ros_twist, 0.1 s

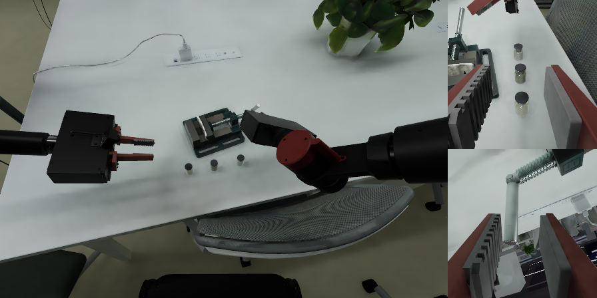R 616 -89 93, 83 20 -53, -2 94 33, 21. L 484 170 132, 13 -94 -31, -99 -13 0, 29. Camera 249 14 533, 51 -2 -86, 0 -100 2

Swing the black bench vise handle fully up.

finished: true
